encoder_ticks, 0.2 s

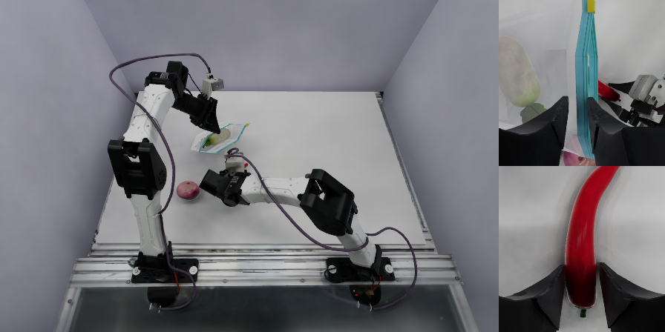R joints 65 126 92 -35 38 57, 271 92 21, 66 0 -75, 2 -100 2, 39. L joints -6 122 121 -72 45 31, 424 151 185, 11 -73 -68, -73 -52 44, 22. Camera -117 43 856, 50 0 -86, -1 -100 0
2788,3485,3091,1649,2475,2698,39,1975,3439,3422,1225,2562,2404,22

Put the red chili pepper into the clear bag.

2788,3487,3094,1647,2470,2699,33,1975,3439,3422,1225,2562,2404,17
